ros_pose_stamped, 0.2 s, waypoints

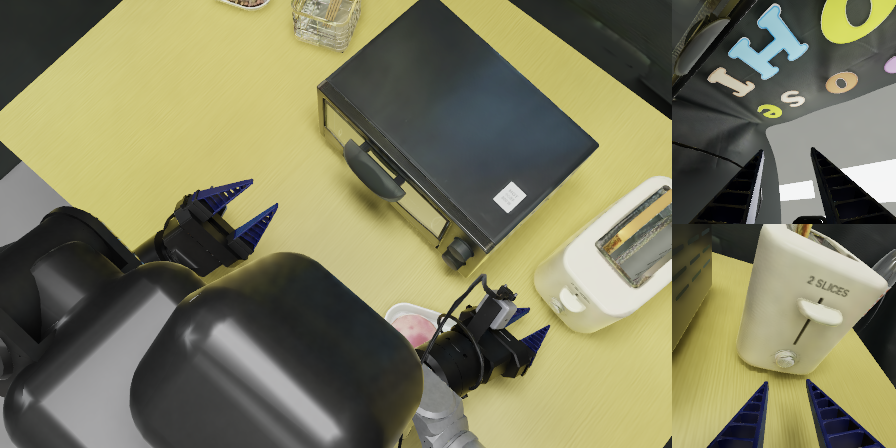R 396 -193 66, 87 -30 -38, -14 -92 38, 39. L 235 205 252, 84 -30 46, -4 81 59, 48. Camera 75 -67 1178, 21 18 -96, 65 -76 0
right_pose: {position: {x: 0.3962, y: -0.1929, z: 0.0659}, orientation: {x: 0.831, y: 0.039, z: 0.517, w: 0.202}}
right_gripper: {position: 0.0392}
left_pose: {position: {x: 0.2355, y: 0.2049, z: 0.2524}, orientation: {x: 0.265, y: 0.448, z: 0.163, w: 0.838}}
left_gripper: {position: 0.0475}

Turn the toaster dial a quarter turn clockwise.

right_pose: {position: {x: 0.3973, y: -0.1958, z: 0.0594}, orientation: {x: 0.826, y: 0.041, z: 0.519, w: 0.216}}
right_gripper: {position: 0.0404}
left_pose: {position: {x: 0.2355, y: 0.2050, z: 0.2525}, orientation: {x: 0.265, y: 0.447, z: 0.163, w: 0.839}}
left_gripper: {position: 0.0476}
